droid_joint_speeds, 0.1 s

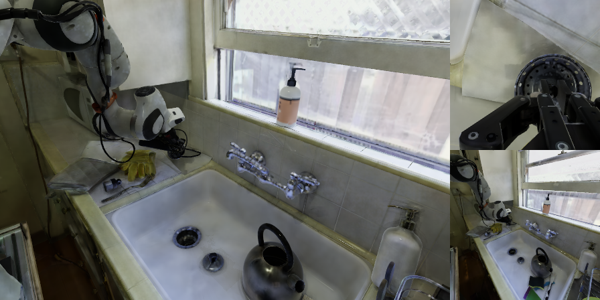R joints 23 42 3 -111 -9 182 3, 642 333 70, 41 24 -88, -50 87 0, 15. Camera 174 -527 575, 59 67 -46, 76 -65 2

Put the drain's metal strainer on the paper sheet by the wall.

[-0.02, 0.03, 0.02, 0.02, 0.00, 0.02, 0.00, 1.00]
